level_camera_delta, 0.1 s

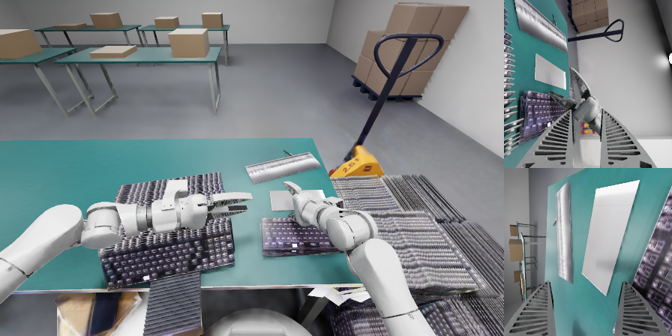R 137 598 498, -25 61 76, 18 80 -58, 119. L -21 462 372, 91 21 35, 26 -96 -8, 49. Base. Camera 675, 0 66 75, 100 0 0

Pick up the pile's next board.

R498498483500500501501 L500501500500500500502
